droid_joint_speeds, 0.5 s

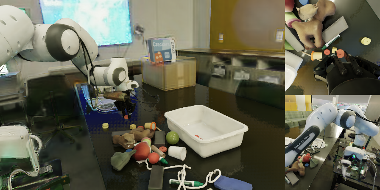R joints 44 62 1 -66 -2 134 10, 558 549 91, 8 6 -99, -59 81 1, 34. Camera 268 -431 528, 36 89 -30, 92 -39 -7

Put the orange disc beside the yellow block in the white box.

[0.00, 0.01, 0.00, 0.00, 0.00, 0.00, -0.01, 1.00]
